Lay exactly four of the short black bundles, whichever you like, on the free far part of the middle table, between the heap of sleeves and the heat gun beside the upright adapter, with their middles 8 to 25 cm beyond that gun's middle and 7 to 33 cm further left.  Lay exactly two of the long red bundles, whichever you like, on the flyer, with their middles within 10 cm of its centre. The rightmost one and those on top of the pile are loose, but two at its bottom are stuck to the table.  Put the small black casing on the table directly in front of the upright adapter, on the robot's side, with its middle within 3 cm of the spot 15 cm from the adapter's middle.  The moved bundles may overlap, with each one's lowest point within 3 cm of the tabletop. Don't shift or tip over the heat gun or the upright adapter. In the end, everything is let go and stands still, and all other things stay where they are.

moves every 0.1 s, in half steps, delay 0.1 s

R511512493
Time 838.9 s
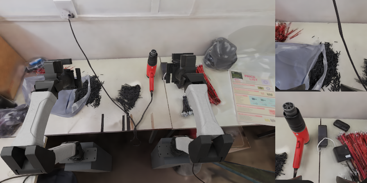C560 R551666365497569572600500505073 L416667357496570571600499507074

R521526485498498500500
R536546472494498500491
R543570459488496499491
R541582455486492501493
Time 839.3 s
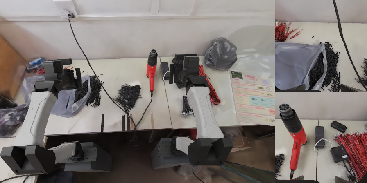C560 R556666364498567574600499503064 L416667357496570571600499507074

R537580456488490501500
R535576456488488501491
R535576456490488501500
R535576456490488501490
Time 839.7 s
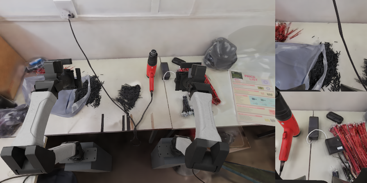C560 R564676358498570571600499504053 L416667357496570571600499507074

R533576454490488501500
R533576454490488503491
R533576456490488503500
R531570458492488503494
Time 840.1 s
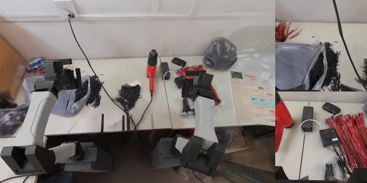C560 R572685353498572569600499505042 L416667357496570571600499507074

R523564461492488503500
R516556465492488503500
R504546474494490504500
R504544476494492504500
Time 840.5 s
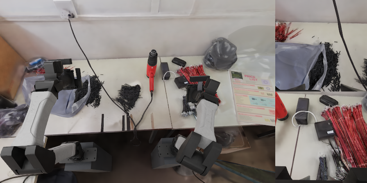C560 R578690348497573568600498507039 L416667357496570571600499507074

R502544476494494506500
R504544474492494505500
R502542476492494505500
R502542476492496505500
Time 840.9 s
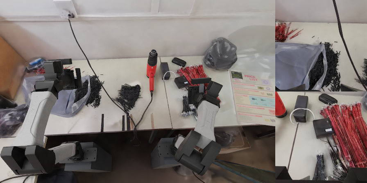C560 R580692347496572569600497508039 L416667357496570571600499507074

R500546476491496507500
R500546476491496507500
R497542478493496508500
R493538482493496508500
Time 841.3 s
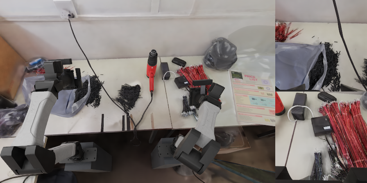C560 R583694345496573569600497509039 L416667357496570571600499507074

R489534483493496508500
R489534485491496507500
R489534483491498507500
R489534483491498507500
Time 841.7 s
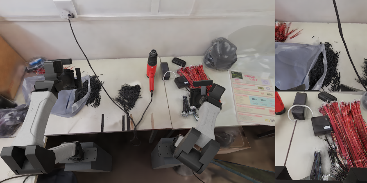C560 R583695345495573569599497510039 L416667357496570571600499507074

R491526487494500506500
R494514494
R498506498
hold
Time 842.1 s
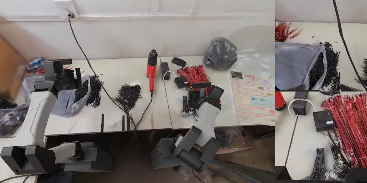C560 R582698343493574566599500510039 L416667357496570571600499507074

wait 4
R497512512500498502500
R496522524500496500500
R492536534498494502500
R488544537498492502500
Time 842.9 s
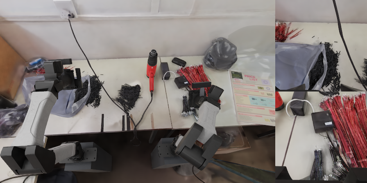C560 R583700346493574567599499511039 L416667357496570571600499507074

R488532523496496502500
R491534513
R495532514498500500500
R495536514
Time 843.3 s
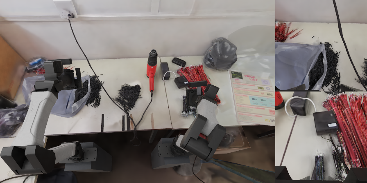C560 R582706351490573567599500515039 L416667357496570571600499507074

R494528504
R496524500
R500520502
R498522502
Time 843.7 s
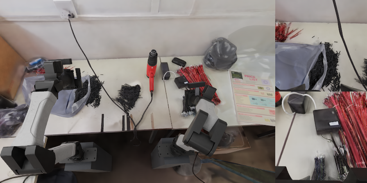C560 R581711352489573567599500515039 L416667357496570571600499507074

R496522500
R496520500
R498520500
R498518500
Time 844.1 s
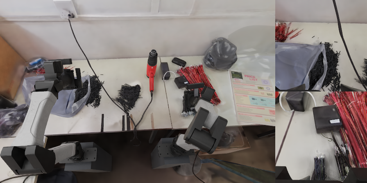C560 R581714352489574567599500515039 L416667357496570571600499507074

R498512500
R498506500
hold
hold
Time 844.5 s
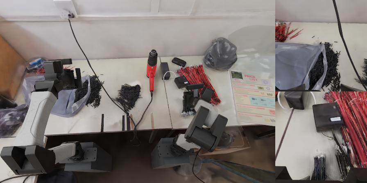C560 R581715352489574567599501515039 L416667357496570571600499507074

R500502500498500500462
R500502500498500500462
R502502498498500500476
R502506494496500500486
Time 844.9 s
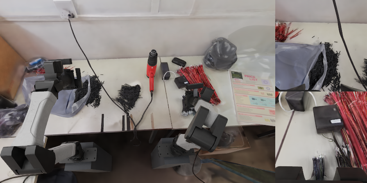C560 R581715353489573567599501515015 L416667357496570571600499507074

R502506496496500500486
R500506496496500500486
R498488496
R496472496
R496448500
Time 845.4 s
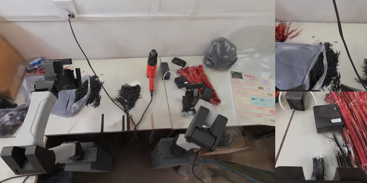C560 R580715352488575565599502515015 L416667357496570571600499507074

R497426508506500496490
R503406520513500493490
R508386537521500491490
R509404539523500491490
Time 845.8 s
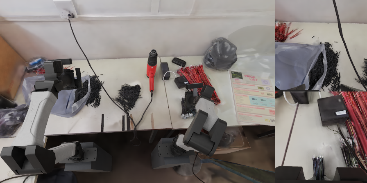C560 R578710347487580559599506514015 L416667357496570571600499507074

R510432535520500493490
R506454526516500495490
R505460522514498497490
R505460522514498495490
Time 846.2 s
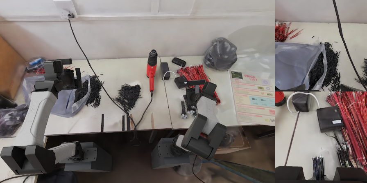C560 R579705349489579561599503514015 L416667357496570571600499507074

R504460524516498495490
R505462522514498497490
R503472518510498499490
R499484512506498500490
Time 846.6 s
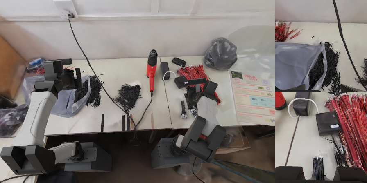C560 R580702351490576564599501514015 L416667357496570571600499507074

R496496504
hold
hold
hold
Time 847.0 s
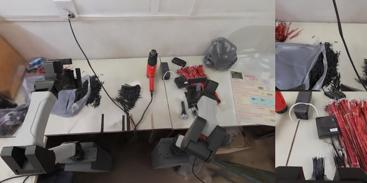C560 R580700352490575565599501515015 L416667357496570571600499507074

hold
hold
R478498501500498500490
R456494503502494500490
R436492502502492500490
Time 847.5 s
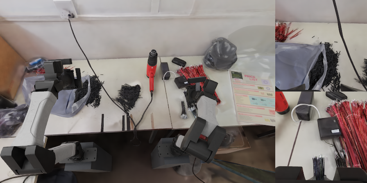C560 R577699353488574566599501517015 L416667357496570571600499507074

R428498497498494500490
R422508491494496502490
R425514489492498501490
R429514489492500501490
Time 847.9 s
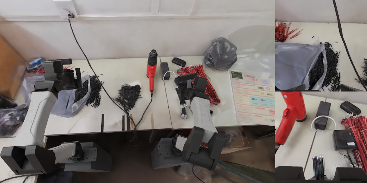C560 R563694356481571568596500527015 L416667357496570571600499507074

R430514491492500499490
R432514494492500499490
R432512498492502497490
R436510504494504498490
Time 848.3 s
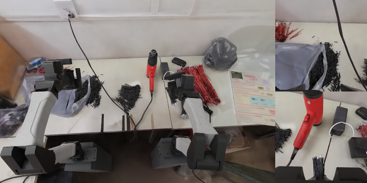C560 R548693357476570567594501534015 L416667357496570571600499507074

R437506510496504498490
R439506520498506498490
R438504526498506498490
R438500532500506498490
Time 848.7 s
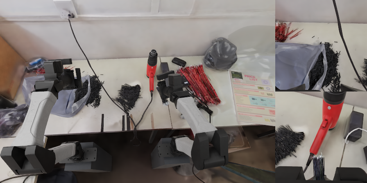C560 R534693358472570565592501538015 L416667357496570571600499507074

R437500536500506496490
R439502540500506496490
R439506542500508496490
R441508544502508496490
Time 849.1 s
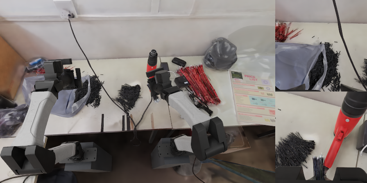C560 R521692363469569565591502541015 L416667357496570571600499507074

R441510546502508498490
R443512548502508498490
R443514550502508496490
R442514552502508496490
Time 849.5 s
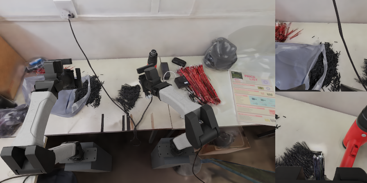C560 R509692369468567567591501542015 L416667357496570571600499507074

R442516556504510496490
R444518558504510498490
R446522559504510496490
R448524561502510496490
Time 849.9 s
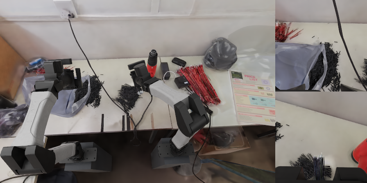C560 R497692378467564569591501542015 L416667357496570571600499507074

R448524563504512496490
R448524563504512498490
R448526563504512498490
R448528563504510496490
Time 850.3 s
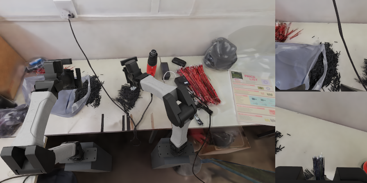C560 R486694387468562572592501540015 L416667357496570571600499507074

R448530563504510496490
R448530561504510496490
R448532561502510496490
R448534561502510496490
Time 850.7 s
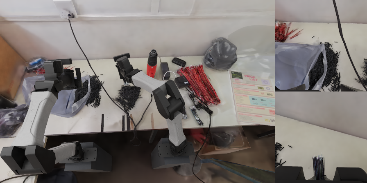C560 R474695397469559575592501538015 L416667357496570571600499507074

R450538559502510496490
R450542557502510496490
R450546557500510494490
R454556557500510494490
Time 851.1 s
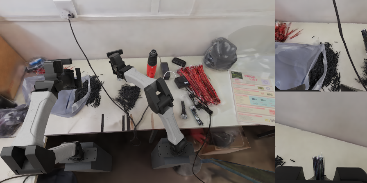C560 R463696407469555577593501536015 L416667357496570571600499507074

R458566557500508494490
R475580548498508494490
R488586537497508492490
R498586528495506492490
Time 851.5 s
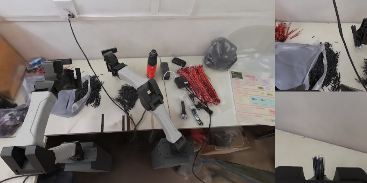C560 R455701416470553579594502535015 L416667357496570571600499507074

R505568518495506492490
R509560515494506494490
R511554517496506494490
R511556517496506494490
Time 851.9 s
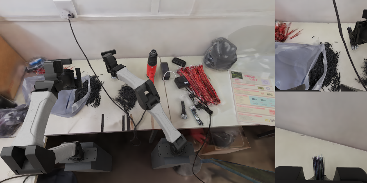C560 R453707418470554579594501534015 L416667357496570571600499507074

R513562513495504492490
R515566511495504492490
R515564509495504492490
R513562511495504492490
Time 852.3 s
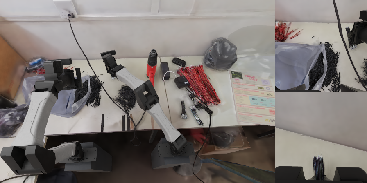C560 R452710419470554579594501534015 L416667357496570571600499507074

R511558511494504494490
R514556507495504492530
R516556503493504491530
R518556501493504491527
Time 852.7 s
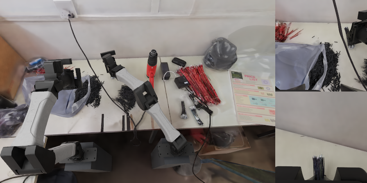C560 R451711420470553579594502534028 L416667357496570571600499507074

R518554501495504492506
R518552501495504492500
R518552501493504491500
R518550501493504491500
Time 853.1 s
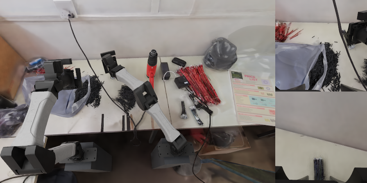C560 R451712420470554579594501534045 L416667357496570571600499507074

R516536501496504494500
R512510505
R508494507
R510498503
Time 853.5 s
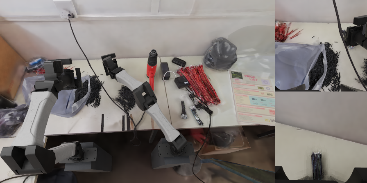C560 R452718420473556578594500533045 L416667357496570571600499507074

R508498503
R506498500
hold
hold
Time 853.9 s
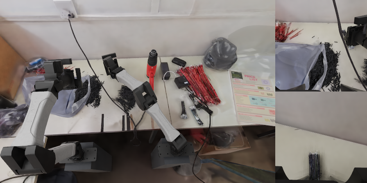C560 R453718421474557578595499532045 L416667357496570571600499507074

R498494498
R498494498
R498494498
R498494498
R498494498
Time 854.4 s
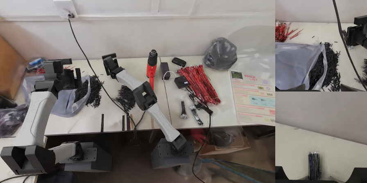C560 R453718421474557578595499532045 L416667357496570571600499507074

R498496498
R500494498
R500474498
R500452496504498502500
R498428498508498503500
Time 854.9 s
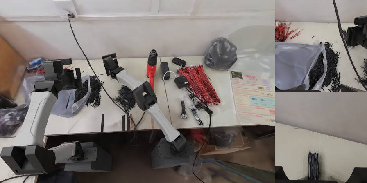C560 R454718420474557578595499532045 L416667357496570571600499507074

R496404500512498505500
R498386498516498507500
R505382490514500507500
R524404476510498505500
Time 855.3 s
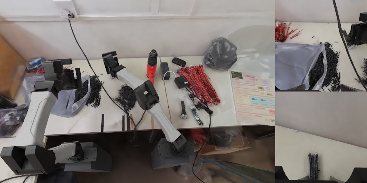C560 R455710419474556579595498532045 L416667357496570571600499507074

R537430462506498502500
R547456451500496500500
R553468449
R555472452498496502500
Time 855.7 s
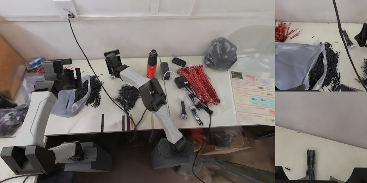C560 R462701411474556579595498533045 L416667357496570571600499507074

R557468454496496502500
R553464455498496504500
R549460455500494504500
R547462453500494504500
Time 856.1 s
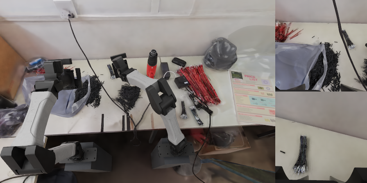C560 R474700401476560577595497532045 L416667357496570571600499507074

R547466453498492504500
R547470453498492504500
R549472455498494504500
R549472453498494504500
